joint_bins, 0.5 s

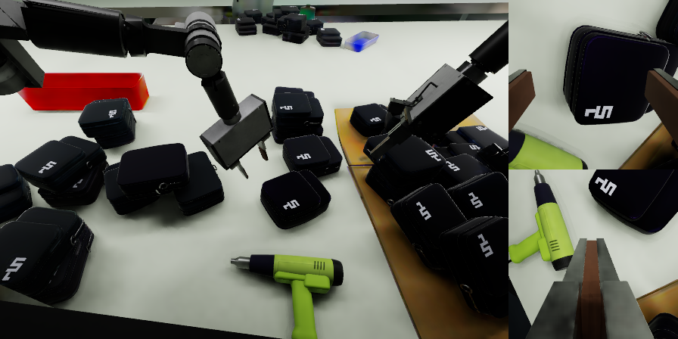R joints 15 61 7 -90 120 81 -3, 495 -190 297, -8 46 -88, 91 -33 -26, 0. L joints -26 86 19 -83 67 -61 60, 548 54 177, 18 -25 -95, 70 -65 30, 61. Torso joints 474. Base. Head 6 47. Camera 132 8 612, 68 8 -73, 11 -99 0

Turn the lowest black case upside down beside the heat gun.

128 128 128 128 128 128 128 0 131 125 124 113 146 138 219 210 128 128 128 128 128 128
